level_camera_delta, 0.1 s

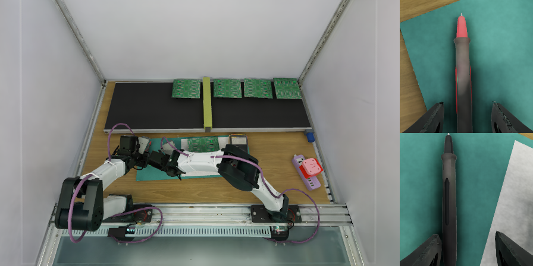R -109 925 400, -4 83 56, 91 -20 36, 44. L -263 931 425, 13 85 52, 96 2 -29, 37. Camera 950, 0 86 51, 100 0 0

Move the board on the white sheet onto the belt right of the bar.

R514435504518486484508 L502457514505508519508
